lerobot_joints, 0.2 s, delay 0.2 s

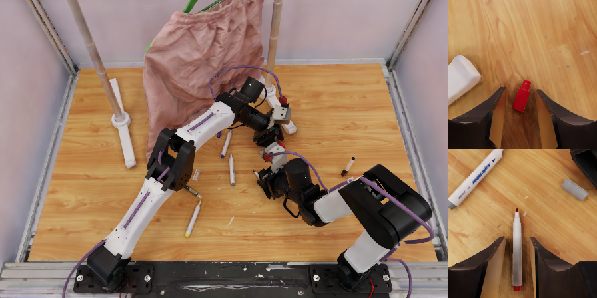R joints 33 93 18 48 -6 -4, 284 -98 19, 67 57 -47, 65 -76 0, 30. L joints -36 160 142 -40 55 51, 410 -155 19, -25 -84 -49, -96 27 3, 35. Camera -171 -9 979, 50 3 -86, 0 -100 -3
{"right_j1.pos": 33.1, "right_j2.pos": 93.3, "right_j3.pos": 17.6, "right_j4.pos": 47.6, "right_j5.pos": -6.2, "right_j6.pos": -3.8, "right_grip.pos": 34, "left_j1.pos": -36.4, "left_j2.pos": 159.9, "left_j3.pos": 141.8, "left_j4.pos": -39.5, "left_j5.pos": 55.1, "left_j6.pos": 50.6, "left_grip.pos": 40}

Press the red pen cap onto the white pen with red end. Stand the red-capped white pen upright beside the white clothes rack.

{"right_j1.pos": 33.2, "right_j2.pos": 93.6, "right_j3.pos": 17.8, "right_j4.pos": 47.6, "right_j5.pos": -6.0, "right_j6.pos": -3.8, "right_grip.pos": 29, "left_j1.pos": -36.4, "left_j2.pos": 159.6, "left_j3.pos": 141.6, "left_j4.pos": -39.8, "left_j5.pos": 54.6, "left_j6.pos": 50.6, "left_grip.pos": 34}
